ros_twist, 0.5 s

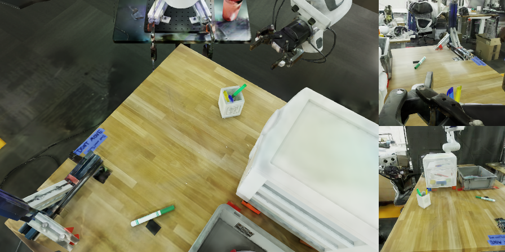R 478 254 240, 58 -80 -11, -81 -59 0, 83. Camera 1053 33 906, -46 1 -89, 0 100 1

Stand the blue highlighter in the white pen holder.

twist: {linear: {x: -0.001, y: 0.000, z: 0.000}, angular: {x: 0.00, y: 0.00, z: 0.00}}
gripper: {position: 0.083}
